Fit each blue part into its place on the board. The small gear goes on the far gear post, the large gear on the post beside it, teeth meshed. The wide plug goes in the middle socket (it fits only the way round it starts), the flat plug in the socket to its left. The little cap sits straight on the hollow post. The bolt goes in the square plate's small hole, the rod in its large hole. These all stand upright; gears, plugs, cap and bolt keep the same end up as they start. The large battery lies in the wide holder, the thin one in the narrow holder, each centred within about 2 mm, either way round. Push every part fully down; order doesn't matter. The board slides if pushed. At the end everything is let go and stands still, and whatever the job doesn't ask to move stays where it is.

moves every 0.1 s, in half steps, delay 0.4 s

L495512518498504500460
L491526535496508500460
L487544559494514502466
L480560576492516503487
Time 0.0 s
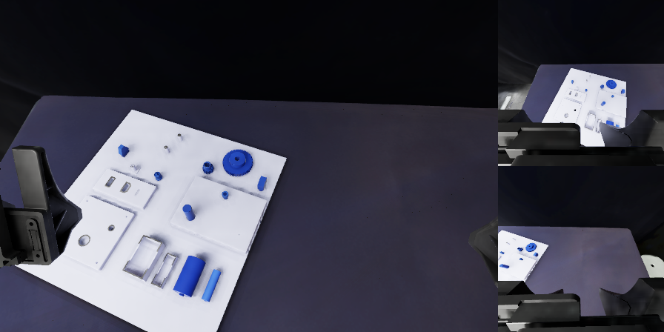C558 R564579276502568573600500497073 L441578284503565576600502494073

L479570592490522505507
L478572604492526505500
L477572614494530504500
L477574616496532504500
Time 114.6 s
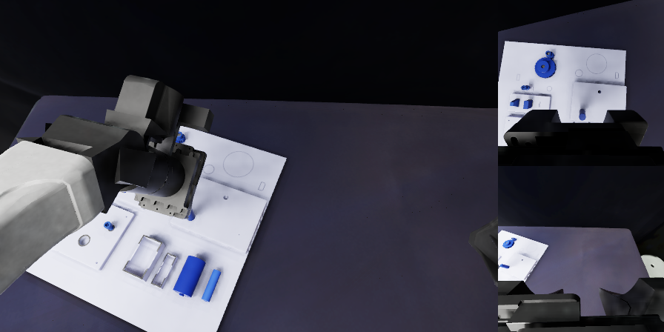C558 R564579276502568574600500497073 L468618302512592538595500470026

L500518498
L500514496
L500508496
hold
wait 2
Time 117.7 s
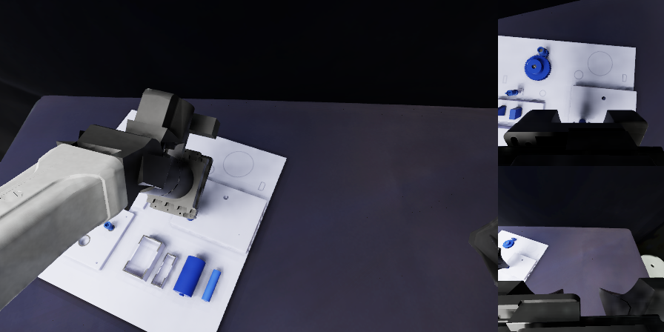C558 R564579276502568574600500497073 L469627305511593536596500471026

L500502498500500500484
L500500498500500500484
L500500498500500500494
hold
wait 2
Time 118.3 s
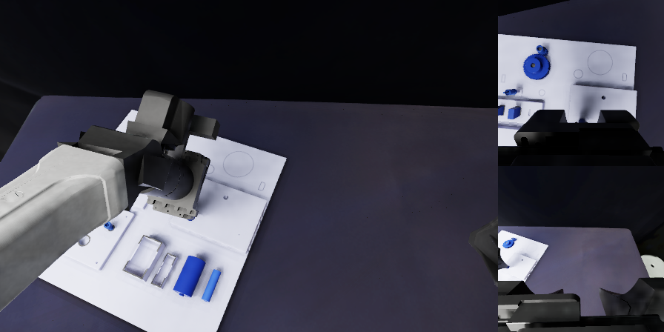C558 R564579276502568574600500497073 L469627305512593536596499470015

L500472502508500499490
L500442506514500497490
L503406508524500494490
L503370512531500491490
L483356507535494491490
L462362503533488491490
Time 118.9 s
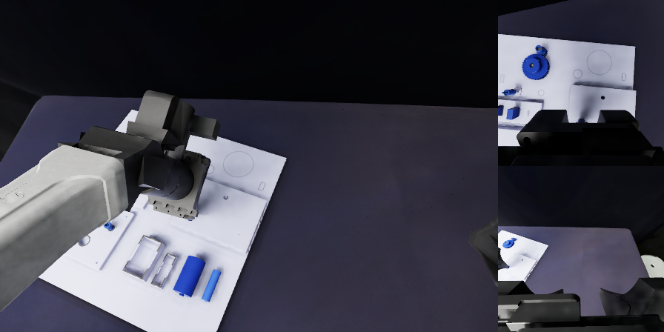C558 R564579276502568574600500497073 L470627305512593536596499470013

L417418489516476495490
L378472480500468500490
L353506472488460501490
L352516462484460501490
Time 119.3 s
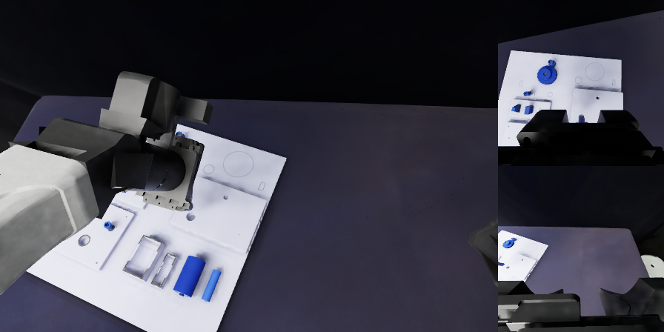C558 R564579276502568574600500497073 L470614305515587546596499471013

L360504459486462501490
L364494459490464501490
L379494464492468501490
L393498465490470501490
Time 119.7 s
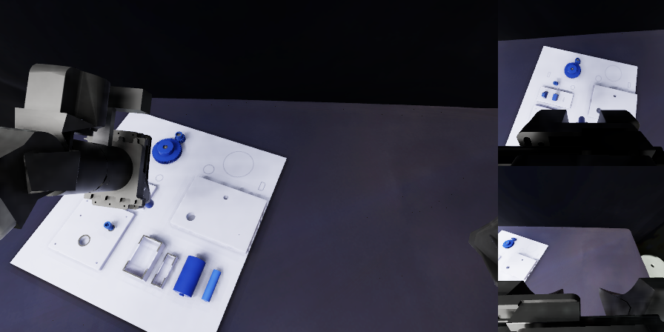C558 R564579276502568574600500497073 L451611303507587548599499487013

L432512474488482501490
L464528479484492499490
L489540485484500499490
L497546488482502499490
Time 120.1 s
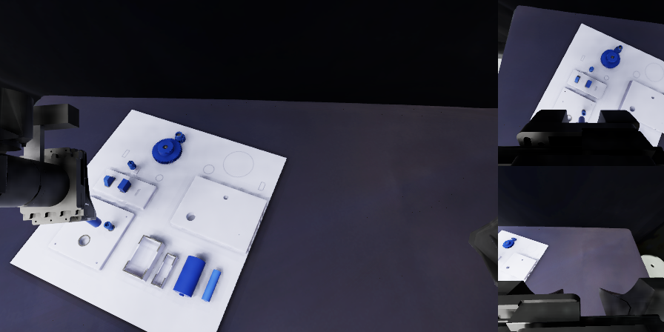C558 R564579276502568574600500497073 L427616297497592540599499511013

L497530490488502499490
L498518494492502499490
L496504496
L496500496
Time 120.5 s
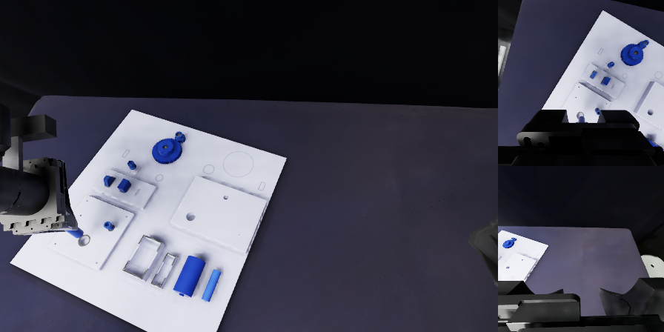C558 R564579276502568574600500497073 L423621295496594533599499515013

L496496498
L496496498
L496496498
L496496498
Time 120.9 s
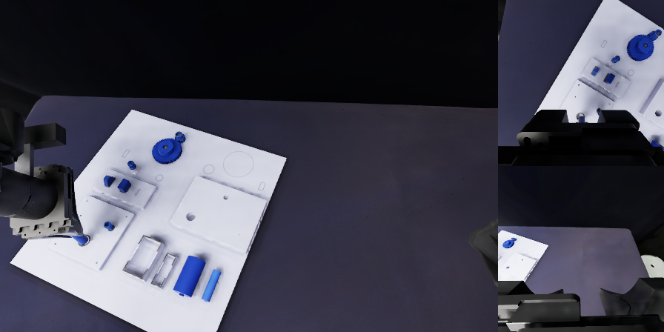C558 R564579276502568574600500497073 L423624294496595530599499515013

L498496498
L498496502
L498494504
L498494506
L498494506
L498494506
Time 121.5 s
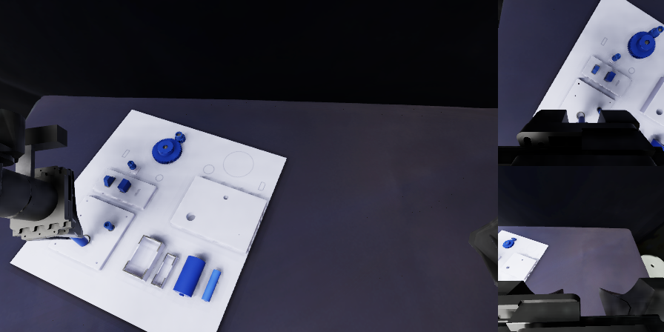C558 R564579276502568574600500497073 L423624293496596529599499515013

L498496504
L498496504
L498498504
hold
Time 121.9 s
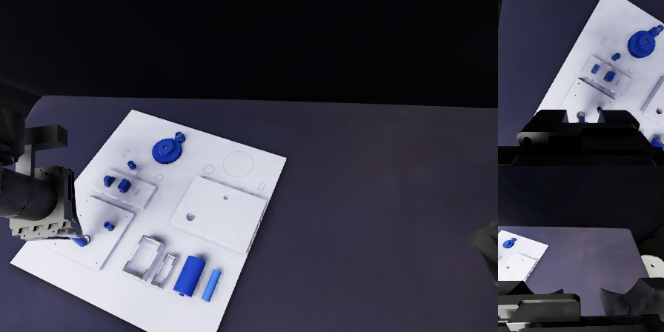C558 R564579276502568574600500497073 L423624293496596529599499514013

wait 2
L496504500
L494506500502500504490
L496510500
L498512500
L500516496
L499520492
L499520490
